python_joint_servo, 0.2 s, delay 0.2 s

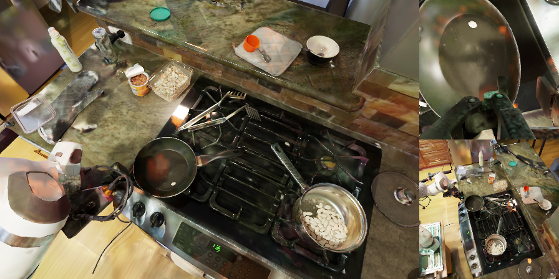R joints 44 -8 9 -137 -40 127 14, 379 326 356, 46 -25 -85, -76 39 -52, 33. Camera 319 41 987, 42 21 -88, 49 -87 3
arm.servo_j([0.773, -0.142, 0.149, -2.390, -0.690, 2.215, 0.252])
arm.gripper.move(0.033)

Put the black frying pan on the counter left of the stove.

arm.servo_j([0.771, -0.154, 0.146, -2.410, -0.671, 2.262, 0.218])
arm.gripper.move(0.032)
